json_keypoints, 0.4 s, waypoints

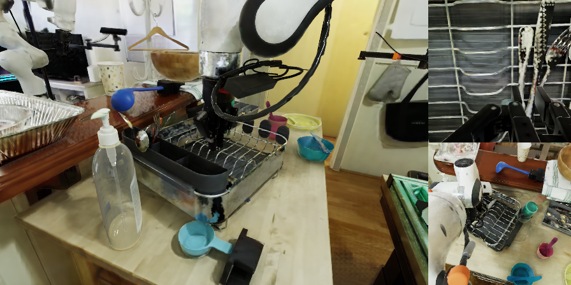R 588 157 131, 0 0 -100, 29 96 0, 20. Camera 391 614 380, 36 -82 -44, -91 -42 4
{"arm": {"points": [587.5, 157.2, 250.8, 582.0, 138.0, 130.8, 593.6, 175.9, 130.7]}}

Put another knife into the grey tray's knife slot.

{"arm": {"points": [591.6, 158.0, 180.8, 585.4, 138.7, 60.9, 596.9, 176.3, 60.7]}}
